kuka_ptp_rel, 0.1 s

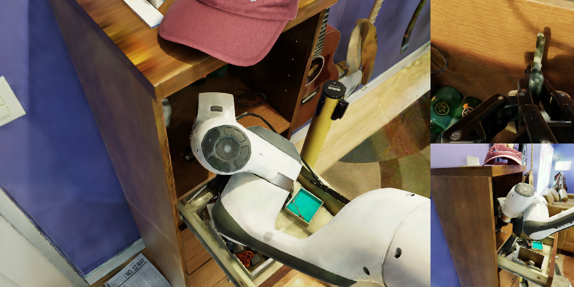R joints -11 -2 17 -121 -36 152 20, 670 37 33, 59 -23 -78, -11 93 -36, 16. Camera 220 293 764, 48 -30 -83, -53 -85 1

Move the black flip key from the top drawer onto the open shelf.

PTP_REL {A1 0.01, A2 0.08, A3 0.01, A4 0.07, A5 -0.04, A6 0.00, A7 0.05}
GRIP(0.0)
